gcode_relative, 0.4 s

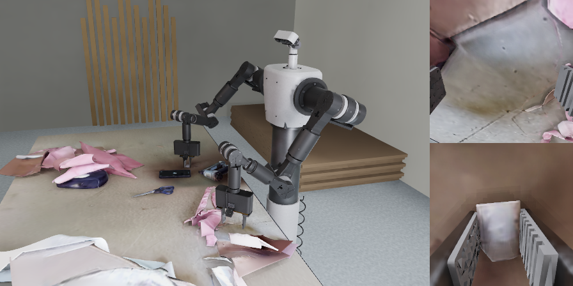R 456 -306 15, 0 0 -100, 86 -50 0, 24. L 475 425 70, -1 -3 -100, 68 -74 1, 80. Camera 985 1618 874, -32 -88 -34, -94 34 0

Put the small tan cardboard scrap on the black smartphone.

T1 G91 G1 X6.0 Y-0.3 Z13.9 A-0.2 B-0.4 C-0.1 S0.0
